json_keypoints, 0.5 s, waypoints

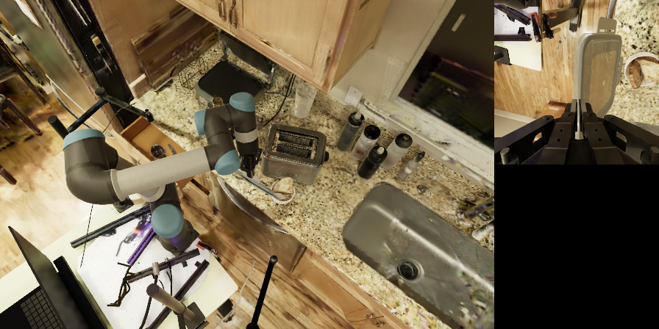R 306 -156 338, -26 -34 -90, 96 0 -27, 3. Camera -110 -497 1435, 35 30 -89, 65 -76 0
{"arm": {"points": [336.4, -114.6, 446.0, 294.5, -155.9, 340.8, 316.6, -155.8, 334.5]}}

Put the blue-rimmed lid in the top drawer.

{"arm": {"points": [324.1, 68.7, 390.3, 306.6, 46.2, 273.3, 324.9, 54.1, 270.7]}}
